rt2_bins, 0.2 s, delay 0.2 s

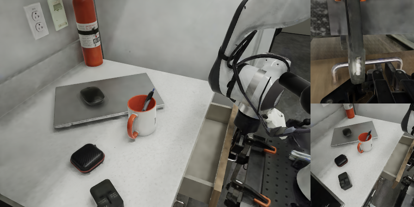R 253 -54 74, 10 22 -97, -5 98 22, 8. Camera 279 499 667, 34 -71 -61, -90 -43 0

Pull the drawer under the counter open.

0 128 128 128 128 128 128 229
